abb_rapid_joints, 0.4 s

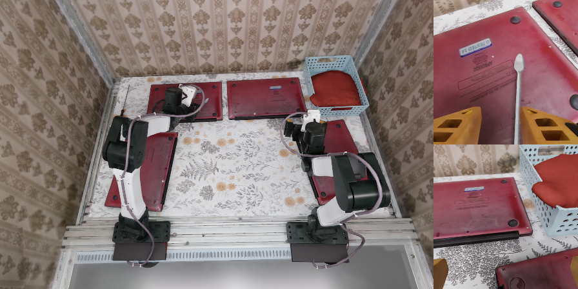R joints 5 87 23 43 9 3, 393 -294 111, 93 -8 -36, -8 -100 1, 93. L joints -16 117 69 11 6 6, 514 147 73, 73 -31 -61, -40 -92 -1, 31. Camera -181 -14 976, 49 5 -87, 1 -100 -5
T_ROB_R: MoveAbsJ [5.5,87.4,23.3,43.3,9.0,3.4], vmax, fine, tool0;
T_ROB_R: g_MoveTo 93.0;
T_ROB_L: MoveAbsJ [-16.2,116.8,68.5,10.7,6.3,5.9], vmax, fine, tool0;
T_ROB_L: g_MoveTo 31.2;

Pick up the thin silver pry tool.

T_ROB_L: MoveAbsJ [-17.1,120.4,73.8,7.2,9.1,7.5], vmax, fine, tool0;
T_ROB_L: g_MoveTo 30.2;
